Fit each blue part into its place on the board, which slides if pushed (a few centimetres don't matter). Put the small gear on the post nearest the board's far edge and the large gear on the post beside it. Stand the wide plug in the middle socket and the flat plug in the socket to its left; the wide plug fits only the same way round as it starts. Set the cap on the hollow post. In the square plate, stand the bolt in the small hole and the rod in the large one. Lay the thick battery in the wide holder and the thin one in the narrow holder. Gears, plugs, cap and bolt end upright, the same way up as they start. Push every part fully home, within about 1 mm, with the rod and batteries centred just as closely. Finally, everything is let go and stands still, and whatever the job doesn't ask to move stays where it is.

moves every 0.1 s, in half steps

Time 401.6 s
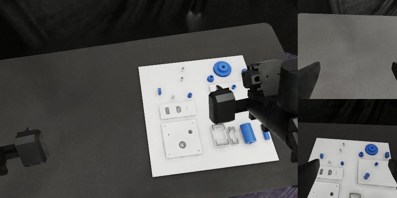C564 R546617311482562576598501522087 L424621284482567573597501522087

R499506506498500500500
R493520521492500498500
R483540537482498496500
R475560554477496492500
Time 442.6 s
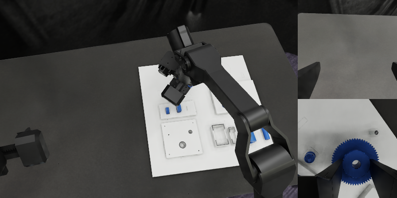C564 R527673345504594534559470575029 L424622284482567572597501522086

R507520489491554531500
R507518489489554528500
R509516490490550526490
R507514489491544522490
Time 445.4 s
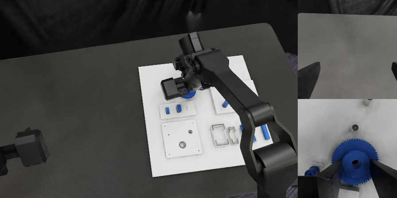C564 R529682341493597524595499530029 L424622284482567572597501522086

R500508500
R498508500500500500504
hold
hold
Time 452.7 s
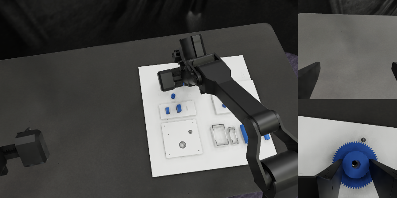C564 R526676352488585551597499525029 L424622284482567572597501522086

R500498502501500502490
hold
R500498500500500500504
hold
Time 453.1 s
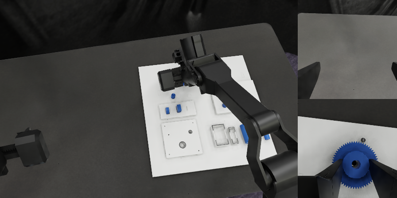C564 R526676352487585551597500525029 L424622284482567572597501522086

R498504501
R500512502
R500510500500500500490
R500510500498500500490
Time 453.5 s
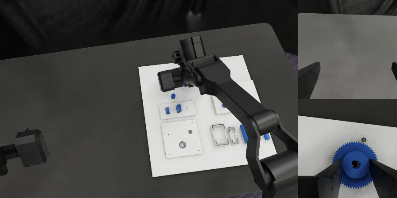C564 R526677352487585551597500525029 L424622284482567572597501522086

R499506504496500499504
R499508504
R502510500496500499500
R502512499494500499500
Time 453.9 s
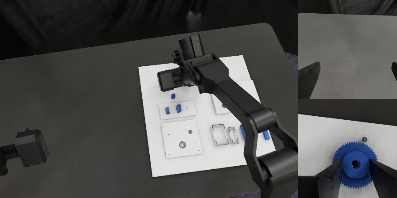C564 R526679352488586549597499525029 L424622284482567572597501522086

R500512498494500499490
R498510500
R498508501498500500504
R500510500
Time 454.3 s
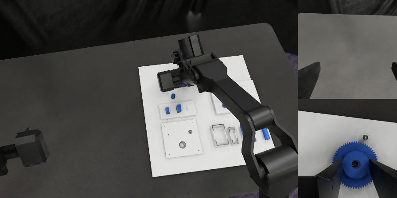C564 R526680352489587547597499525029 L424622284482567572597501522086

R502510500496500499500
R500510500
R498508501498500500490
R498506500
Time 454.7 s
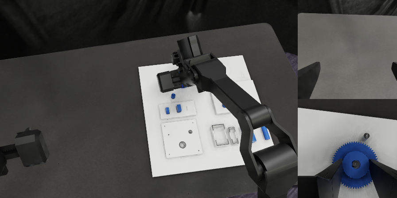C564 R526682352489588546597499525029 L424622284482567572597501522086

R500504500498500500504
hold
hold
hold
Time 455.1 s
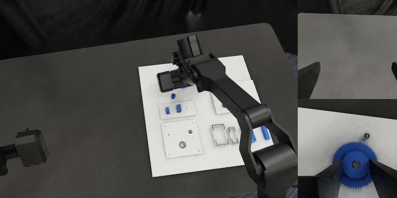C564 R526682352489588545597499525029 L424622284482567572597501522086

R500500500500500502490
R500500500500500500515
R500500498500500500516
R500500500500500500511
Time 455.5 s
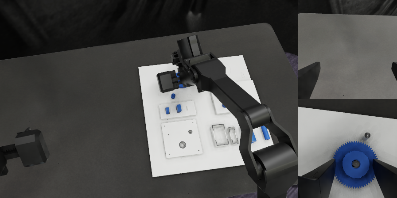C564 R526682352489589545597500525045 L424622284482567572597501522086

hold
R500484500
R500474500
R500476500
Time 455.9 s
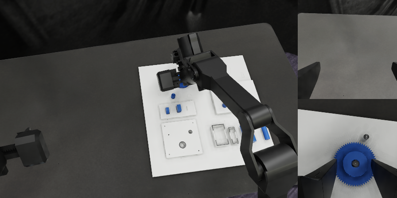C564 R525680352489589545597500525043 L424622284482567572597501522086

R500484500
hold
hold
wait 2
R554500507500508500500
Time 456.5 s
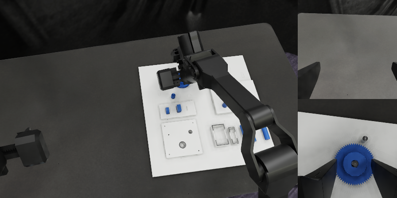C564 R527678352489589545597500524043 L424622284482567572597501522086

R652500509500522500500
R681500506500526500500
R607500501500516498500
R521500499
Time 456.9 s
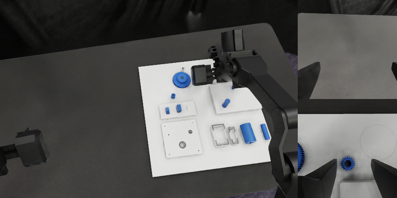C564 R553678353496589546599499511043 L424622284482567572597501522086

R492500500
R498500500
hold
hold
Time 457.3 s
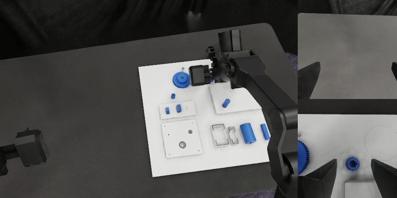C564 R551678353495588546599499512043 L424622284482567572597501522086

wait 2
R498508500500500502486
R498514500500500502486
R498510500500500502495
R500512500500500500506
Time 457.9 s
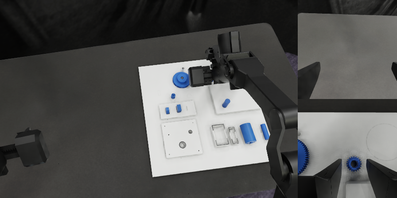C564 R551680353494588546599500512030 L424622284482567572597501522086

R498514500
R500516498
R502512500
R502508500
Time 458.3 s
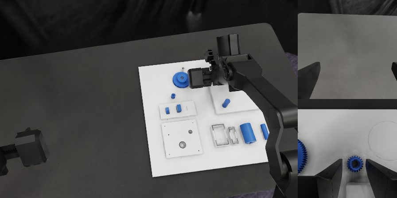C564 R551682353494588547599500512029 L424622284482567572597501522086

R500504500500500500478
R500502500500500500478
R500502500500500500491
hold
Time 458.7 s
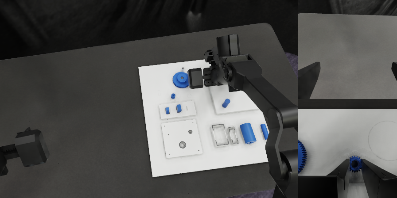C564 R551682353494588547599500512012 L424622284482567572597501522086

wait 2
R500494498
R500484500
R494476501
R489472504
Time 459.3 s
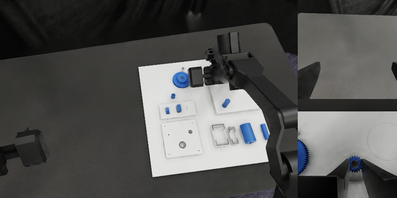C564 R551680353494588546599500512012 L424622284482567572597501522086

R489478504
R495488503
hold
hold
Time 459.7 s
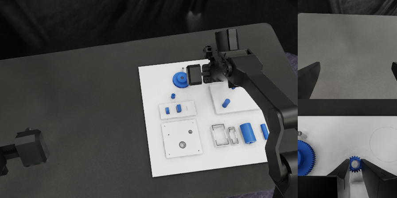C564 R549678353494588546599500512012 L424622284482567572597501522086

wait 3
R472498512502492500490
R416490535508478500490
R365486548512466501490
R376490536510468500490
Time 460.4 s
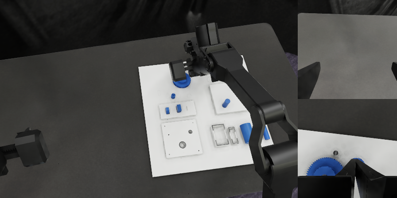C564 R531676360487586550596499527000 L424622284482567572597501522086

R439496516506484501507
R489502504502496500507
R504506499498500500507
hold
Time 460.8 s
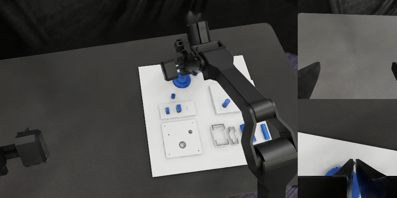C564 R528676361484585551595499531003 L424622284482567572597501522086

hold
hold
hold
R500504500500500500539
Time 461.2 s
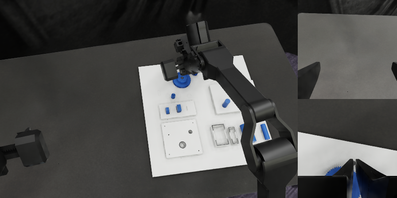C564 R527676361484585550595499531010 L424622284482567572597501522086

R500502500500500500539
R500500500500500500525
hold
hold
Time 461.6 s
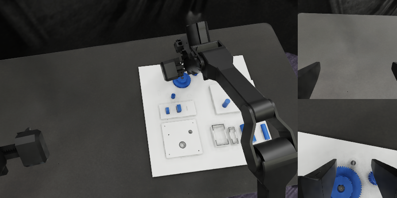C564 R527676361484585550595499531043 L424622284482567572597501522086

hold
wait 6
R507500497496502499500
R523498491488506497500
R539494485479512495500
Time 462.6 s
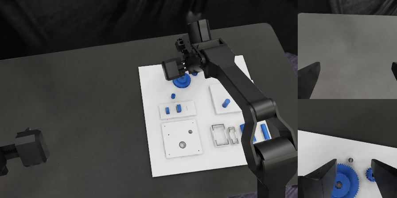C564 R530675360486588546596499529043 L424622284482567572597501522086

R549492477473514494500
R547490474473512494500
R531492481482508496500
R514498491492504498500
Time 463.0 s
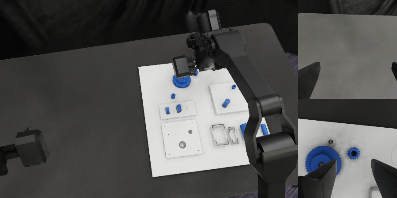C564 R538673356493594534598500522043 L424622284482567572597501522086

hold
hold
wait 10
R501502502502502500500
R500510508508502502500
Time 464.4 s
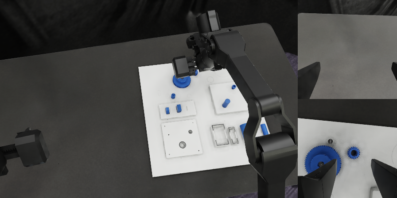C564 R538674357493594534598500521043 L424622284482567572597501522086

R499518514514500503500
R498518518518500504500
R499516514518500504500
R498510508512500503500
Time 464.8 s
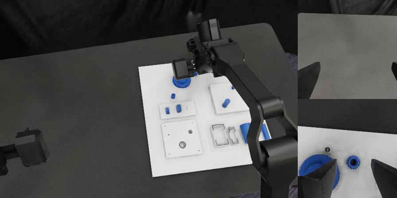C564 R538678359491589544598500521043 L424622284482567572597501522086

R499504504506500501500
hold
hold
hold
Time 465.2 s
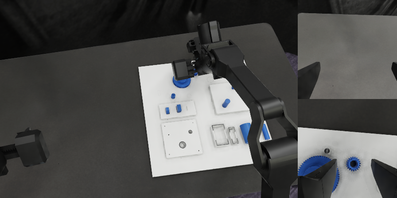C564 R538678360491589545598500521043 L424622284482567572597501522086

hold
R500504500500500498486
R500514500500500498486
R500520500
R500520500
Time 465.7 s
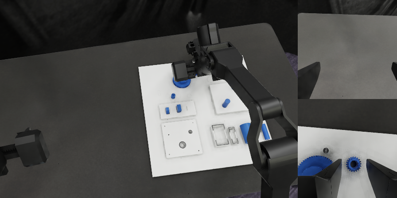C564 R538680360491589546598499521030 L424622284482567572597501522086

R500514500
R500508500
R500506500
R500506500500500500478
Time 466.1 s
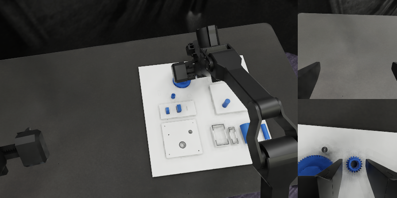C564 R538682360491589546598499521022 L424622284482567572597501522086

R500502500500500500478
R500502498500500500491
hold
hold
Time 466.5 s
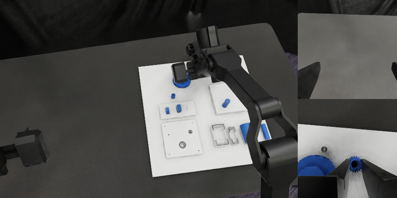C564 R538682360491588546598499521012 L424622284482567572597501522086

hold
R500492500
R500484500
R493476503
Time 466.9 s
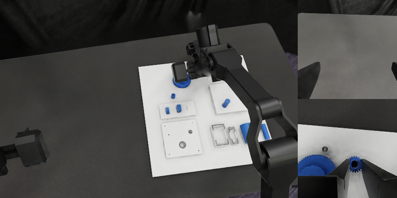C564 R538681359491589545598499521012 L424622284482567572597501522086

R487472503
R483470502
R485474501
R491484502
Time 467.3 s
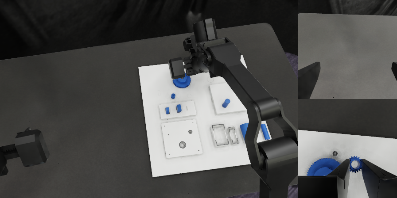C564 R535676360491589546598499521012 L424622284482567572597501522086

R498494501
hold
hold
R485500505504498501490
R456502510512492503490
